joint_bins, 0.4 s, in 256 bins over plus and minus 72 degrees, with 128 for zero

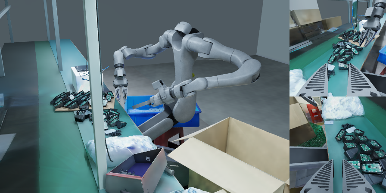R joints -92 -65 1 -132 23 -47 62, 374 -130 97, 12 62 -77, 97 -23 -3, 26. L joints 158 54 -44 -144 -39 12 -25, 359 156 172, 60 -66 -46, -78 -61 -13, 63. Camera 883 1682 818, -33 -88 -34, -94 35 0

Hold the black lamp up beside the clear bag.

119 129 136 129 127 130 128 115 128 128 128 128 128 128 128 135
